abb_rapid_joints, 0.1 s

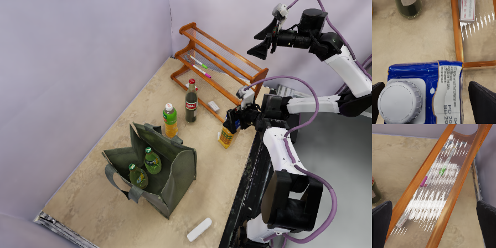R joints -13 40 68 -37 -11 -8, 244 -328 398, 99 -2 -17, 0 -99 11, 90. L joints -74 94 72 -18 -40 -27, 211 -88 199, 77 -39 -51, -46 -89 -2, 90. Camera 177 438 874, 25 -50 -83, -90 -44 0
T_ROB_R: MoveAbsJ [-12.7,40.0,67.7,-36.9,-11.4,-8.1], vmax, fine, tool0;
T_ROB_R: g_MoveTo 90.4;
T_ROB_L: MoveAbsJ [-73.8,94.1,72.4,-18.2,-39.7,-27.3], vmax, fine, tool0;
T_ROB_L: g_MoveTo 90.0;

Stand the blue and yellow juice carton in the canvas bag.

T_ROB_L: MoveAbsJ [-73.8,94.2,72.4,-18.4,-39.4,-27.2], vmax, fine, tool0;
T_ROB_L: g_MoveTo 90.3;
